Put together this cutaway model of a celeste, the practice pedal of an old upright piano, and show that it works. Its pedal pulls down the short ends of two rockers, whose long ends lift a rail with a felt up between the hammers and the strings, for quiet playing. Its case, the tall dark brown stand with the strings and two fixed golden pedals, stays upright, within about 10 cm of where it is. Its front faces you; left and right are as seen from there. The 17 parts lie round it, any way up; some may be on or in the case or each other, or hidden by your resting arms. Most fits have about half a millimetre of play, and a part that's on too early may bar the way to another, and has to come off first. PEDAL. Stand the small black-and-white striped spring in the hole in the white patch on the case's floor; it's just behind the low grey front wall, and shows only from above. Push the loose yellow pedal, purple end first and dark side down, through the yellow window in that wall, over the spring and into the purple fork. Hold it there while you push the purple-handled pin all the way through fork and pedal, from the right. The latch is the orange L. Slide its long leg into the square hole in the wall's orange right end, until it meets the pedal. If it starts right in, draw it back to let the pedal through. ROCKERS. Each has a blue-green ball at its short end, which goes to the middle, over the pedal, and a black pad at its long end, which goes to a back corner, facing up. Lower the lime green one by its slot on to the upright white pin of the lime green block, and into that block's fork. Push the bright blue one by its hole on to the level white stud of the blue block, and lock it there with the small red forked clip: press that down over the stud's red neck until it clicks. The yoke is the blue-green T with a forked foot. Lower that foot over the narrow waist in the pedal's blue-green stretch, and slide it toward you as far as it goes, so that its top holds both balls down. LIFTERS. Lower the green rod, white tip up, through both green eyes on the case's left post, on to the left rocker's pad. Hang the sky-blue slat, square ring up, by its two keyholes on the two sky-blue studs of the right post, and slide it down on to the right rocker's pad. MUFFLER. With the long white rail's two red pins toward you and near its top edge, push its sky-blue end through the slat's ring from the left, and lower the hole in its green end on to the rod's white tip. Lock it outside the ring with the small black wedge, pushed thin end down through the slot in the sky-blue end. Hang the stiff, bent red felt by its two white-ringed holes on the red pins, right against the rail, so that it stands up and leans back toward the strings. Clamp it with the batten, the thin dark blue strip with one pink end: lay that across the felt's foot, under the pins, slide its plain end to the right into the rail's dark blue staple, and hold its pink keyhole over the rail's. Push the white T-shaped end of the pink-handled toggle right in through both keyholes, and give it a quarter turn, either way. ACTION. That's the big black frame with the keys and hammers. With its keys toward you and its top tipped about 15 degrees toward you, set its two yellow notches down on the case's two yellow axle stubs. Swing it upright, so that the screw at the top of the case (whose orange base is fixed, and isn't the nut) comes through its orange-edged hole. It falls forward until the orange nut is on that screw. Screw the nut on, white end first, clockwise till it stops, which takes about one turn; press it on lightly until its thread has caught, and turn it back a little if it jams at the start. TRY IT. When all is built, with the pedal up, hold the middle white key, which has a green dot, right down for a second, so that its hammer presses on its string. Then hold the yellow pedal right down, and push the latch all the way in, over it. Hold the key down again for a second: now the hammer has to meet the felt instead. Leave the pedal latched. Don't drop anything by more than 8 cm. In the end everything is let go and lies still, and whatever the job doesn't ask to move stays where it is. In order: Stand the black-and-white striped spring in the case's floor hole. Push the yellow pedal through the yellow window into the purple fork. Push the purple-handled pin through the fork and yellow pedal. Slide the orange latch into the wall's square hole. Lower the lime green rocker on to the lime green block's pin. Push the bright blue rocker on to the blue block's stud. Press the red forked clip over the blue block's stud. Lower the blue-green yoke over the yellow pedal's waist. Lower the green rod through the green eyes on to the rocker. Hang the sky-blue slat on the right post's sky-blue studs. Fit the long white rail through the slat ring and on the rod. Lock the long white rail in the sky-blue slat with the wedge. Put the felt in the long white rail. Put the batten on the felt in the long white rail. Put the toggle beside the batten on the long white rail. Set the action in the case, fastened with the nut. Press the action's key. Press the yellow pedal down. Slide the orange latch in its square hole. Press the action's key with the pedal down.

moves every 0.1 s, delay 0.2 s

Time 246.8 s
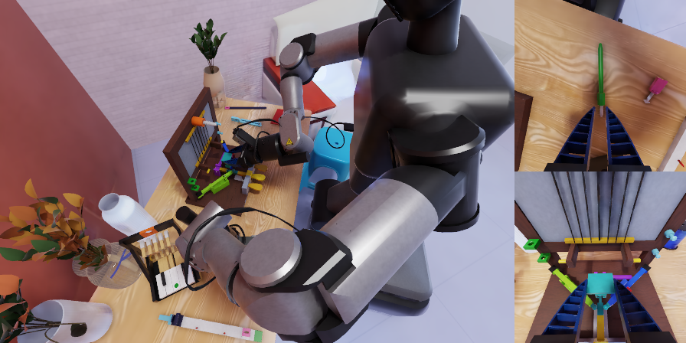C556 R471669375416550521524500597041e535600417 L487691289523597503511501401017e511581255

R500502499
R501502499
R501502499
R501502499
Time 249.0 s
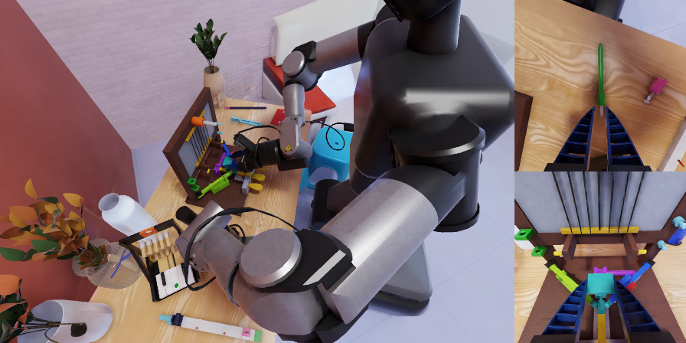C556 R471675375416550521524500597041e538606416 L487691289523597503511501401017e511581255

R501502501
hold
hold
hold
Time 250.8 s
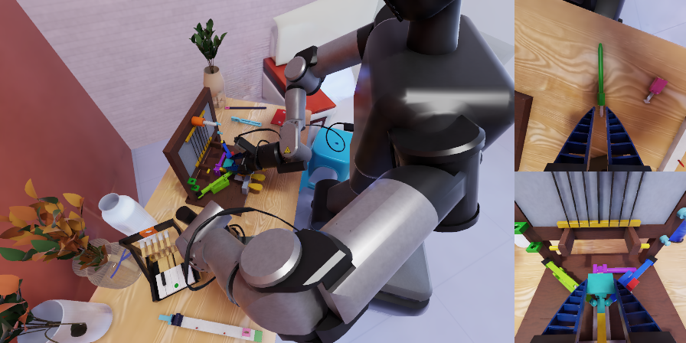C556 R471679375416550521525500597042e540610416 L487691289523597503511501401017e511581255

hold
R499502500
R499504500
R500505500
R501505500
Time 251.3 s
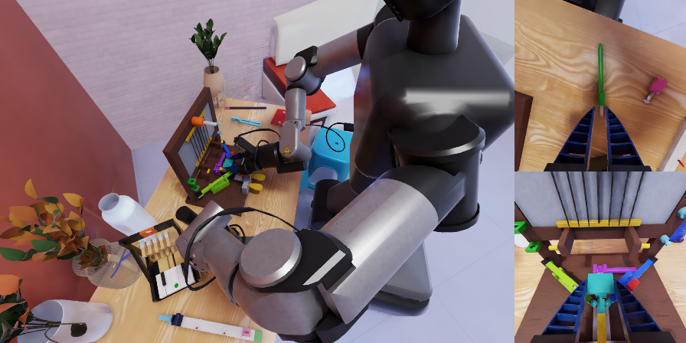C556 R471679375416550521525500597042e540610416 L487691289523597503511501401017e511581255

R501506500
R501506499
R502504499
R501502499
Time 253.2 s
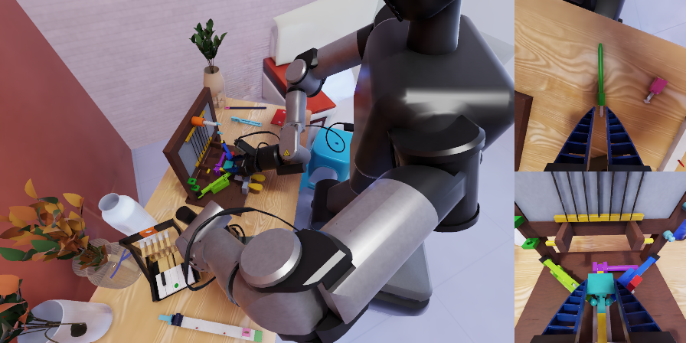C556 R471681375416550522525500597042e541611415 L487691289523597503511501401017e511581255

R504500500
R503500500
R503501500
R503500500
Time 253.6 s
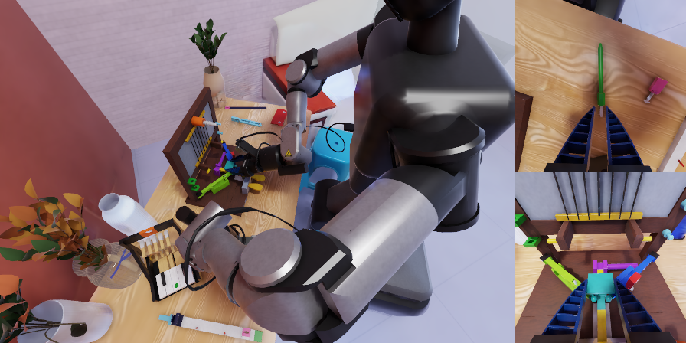C556 R472681374416550521525500597042e542611415 L487691289523597503511501401017e511581255

R503500500
Re504504502
Re504504502
hold
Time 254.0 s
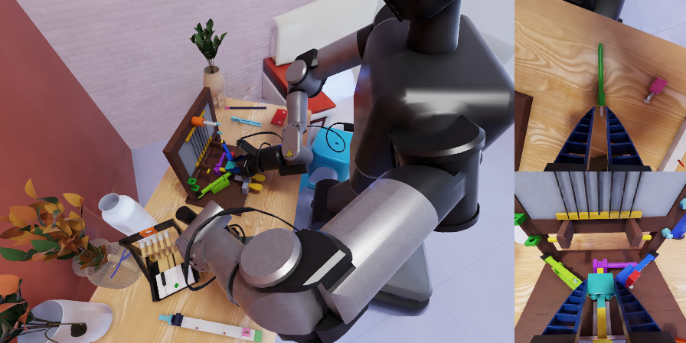C556 R473682374416550521524500597042e542612415 L487691289523597503511501401017e511581255

hold
hold
R502500500
R503500499
R503500500
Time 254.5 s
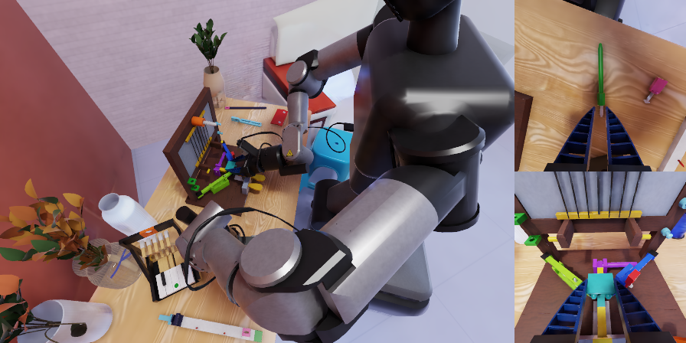C556 R473682374416550521525500597042e543612415 L487691289523597503511501401017e511581255

R504500499
R505500499
R504501499
R504501499
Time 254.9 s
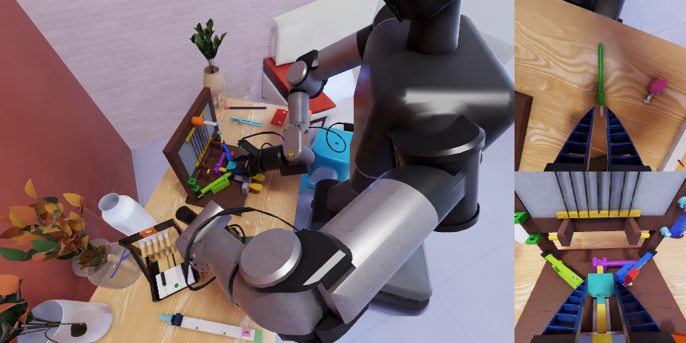C556 R474681374416550522525500597042e543613415 L487691289523597503511501401017e511581255

R505501499
R505501499
R505501498
R505500498
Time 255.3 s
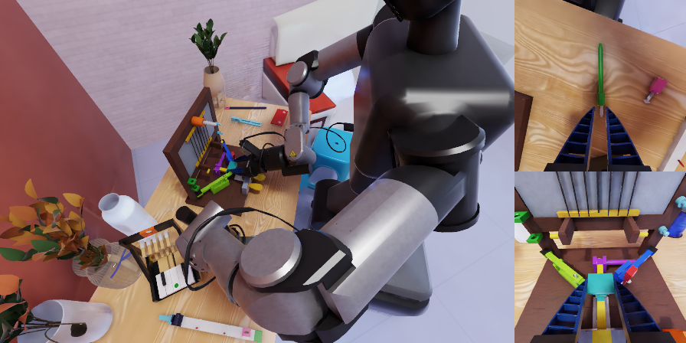C556 R475681374416550522525500597042e543613415 L487691289523597503511501401017e511581255

R504500499e506506501
R504500499e507507501
R504501499
R503500500
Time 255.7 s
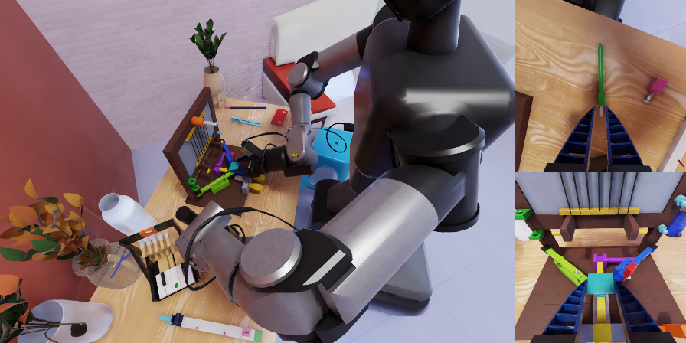C556 R477682373416550521524499597041e544614415 L487691289523597503511501401017e511581255

R502500500
hold
hold
hold
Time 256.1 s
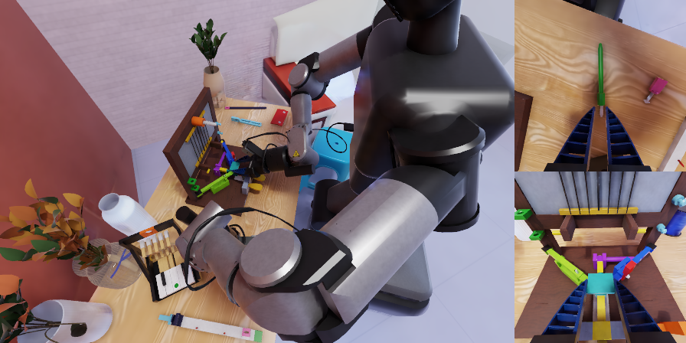C556 R478681373416550522525500597042e545615415 L487691289523597503511501401017e511581255

R501501499500500500514
R501500499500500500508
R500500500500500500507
R498498501
R498498501
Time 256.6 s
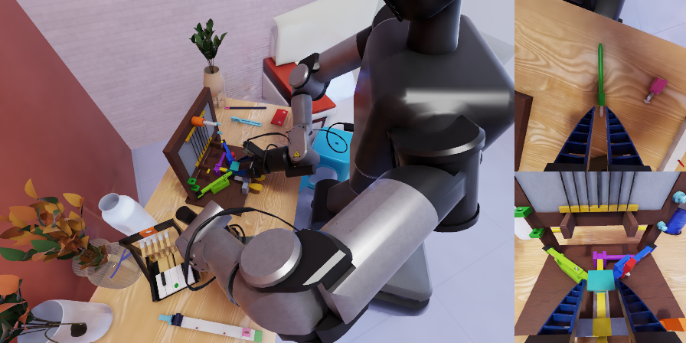C556 R478682373416550521525500597050e545615415 L487691289523597503511501401017e511581255

R499499500
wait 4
R503497499
R506495498
R508495497
R508496498
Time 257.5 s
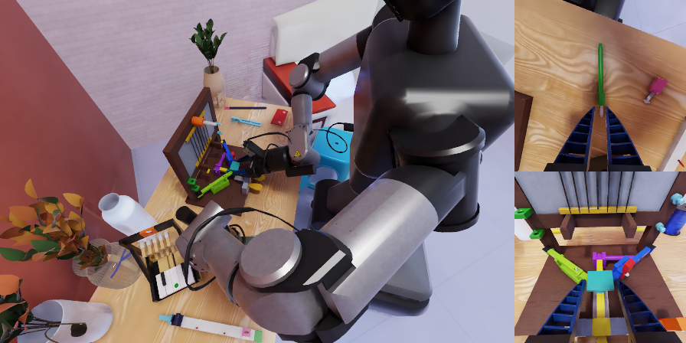C556 R479681373416550522525500597050e545615415 L487691289523597503511501401017e511581255

R508497498
R507498499
R506499499
R506499499e508507502
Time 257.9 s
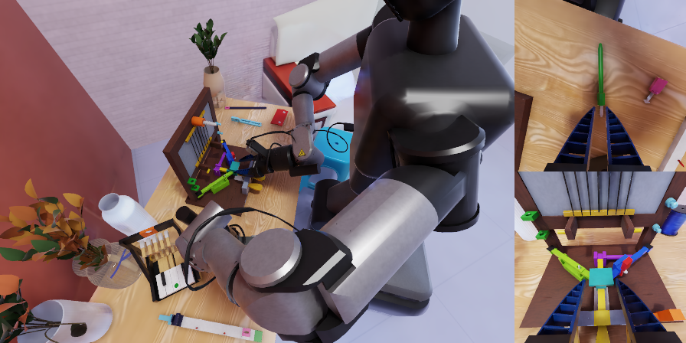C556 R481679372416549522525500597050e545615416 L487691289523597503511501401017e511581255

R506499499e509508502
R507500500
R506499500
R505498500
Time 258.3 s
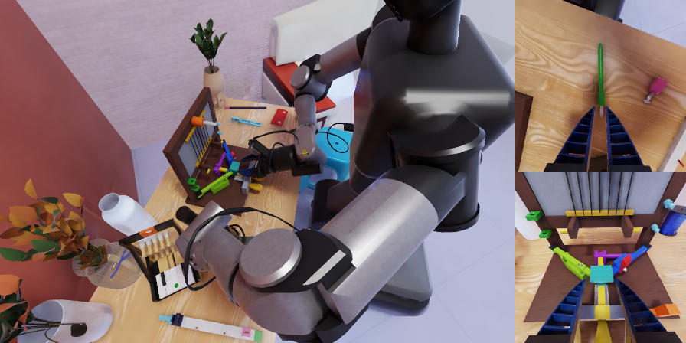C556 R483678371416549521524500597050e547617416 L487691289523597503511501401017e511581255

R505499500
R505499499
R506499499e508507501
R506499499e509508502
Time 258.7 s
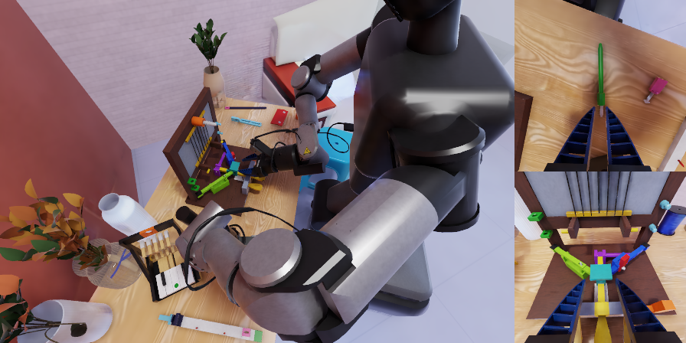C556 R485677371416549522525500597050e548617416 L487691289523597503511501401017e511581255

R507500500
R505499500
R504499499
R503500500
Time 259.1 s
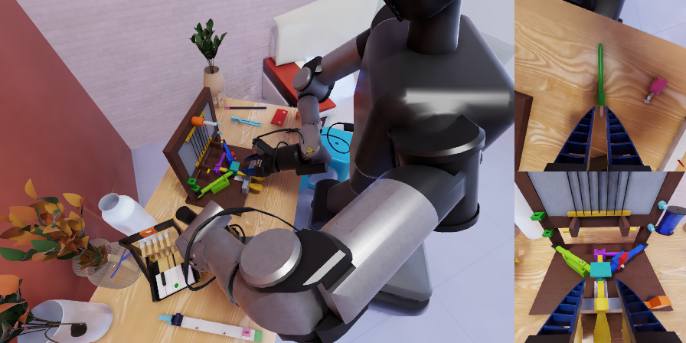C556 R487676371416550521525500597050e550619417 L487691289523597503511501401017e511581255

R502501500e506505501
Re506504500
R502502500
hold
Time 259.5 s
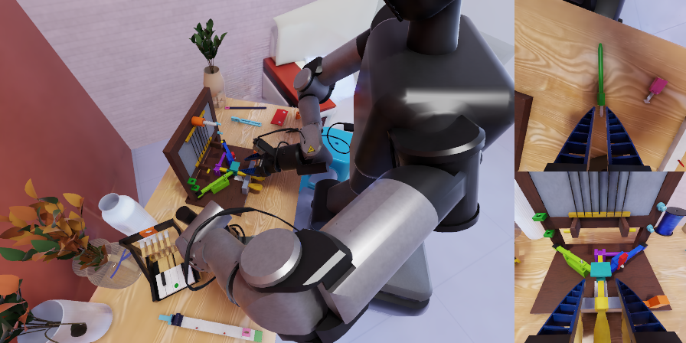C556 R487676370416549521524500597050e551620417 L487691289523597503511501401017e511581255

hold
hold
L500506500500499500514
L500512500500499500514
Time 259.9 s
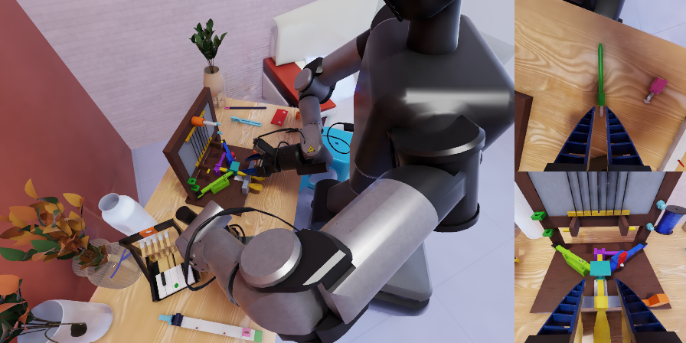C556 R487676371416550522525500597050e551620417 L487691289523597503511501401017e511581256

L500515500500500500509
L500514499
L500513499
L501511498
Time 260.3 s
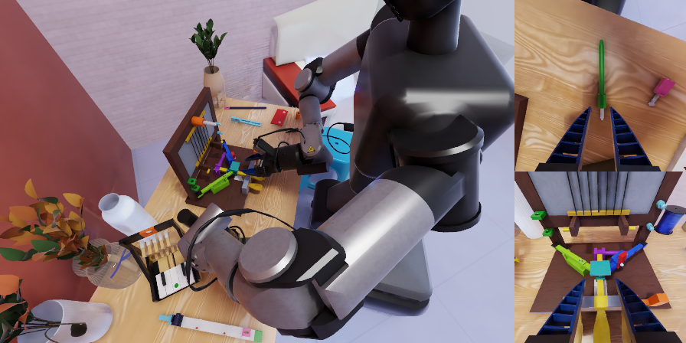C556 R488676371416550522525500597050e551620417 L486695289522597504512501401031e511584257

L502510499
L502509499
L503509499
L502509499
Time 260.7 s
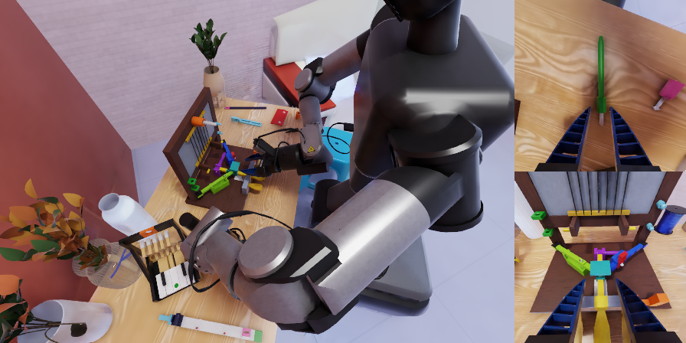C556 R488676370416550522525500597050e551620417 L487699289523597504512501401031e511587258

L502506499
L501503499500500500468
L501501499500500500468
L500501499500500500482
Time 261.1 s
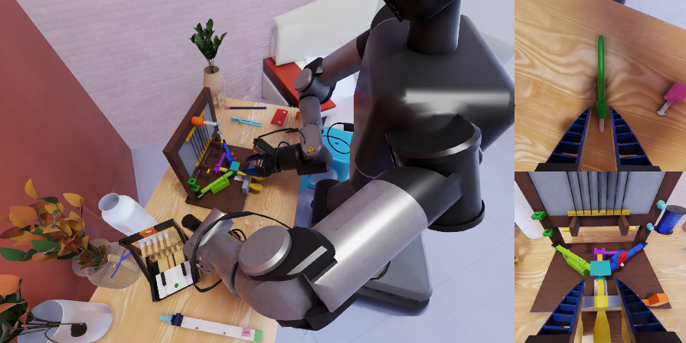C556 R488676370416550522525500597050e551620417 L487702289523597504512501401024e511588259

L500501499500500500485
L500501499500500500485
L500501499500500500485
L500494499
L500488499
L499484500
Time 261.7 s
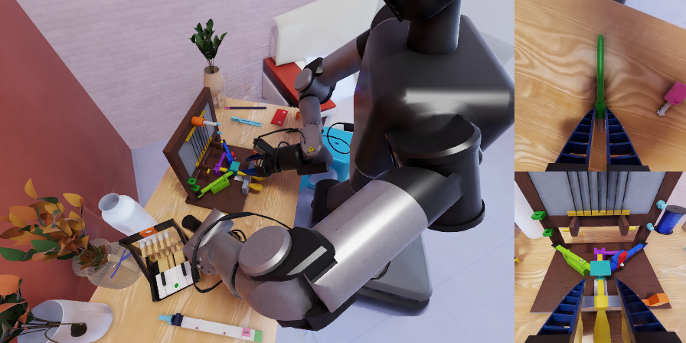C556 R488676370416550522525500597050e551620417 L487702289523597504512501401015e511589259

L498483500
L498488500
L498494501
L499497502
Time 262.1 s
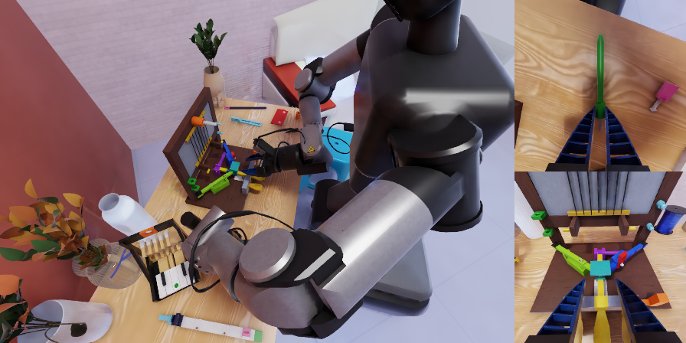C556 R488676370416550522525500597050e551620417 L488697289523597504512501401015e511585257

L498498501
L498498500
L498498500
L498498500
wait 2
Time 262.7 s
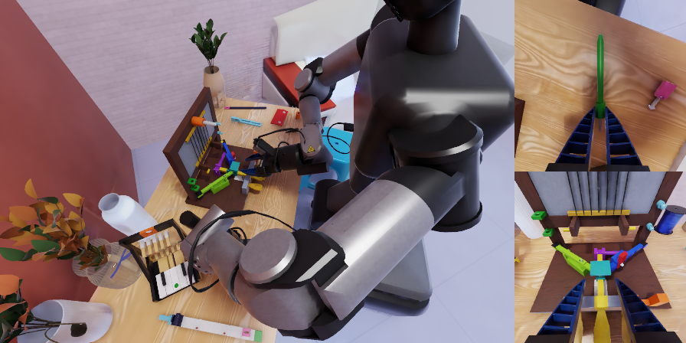C556 R488676370416550522525500597050e551620417 L488696289523597504512501401015e511584257

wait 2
R500498505501501499500e501500502
R499494519504503497500e505500509
R499490536506506493500e509500518
R500486547507507491500e512500524
R501483550507506492500e514499525
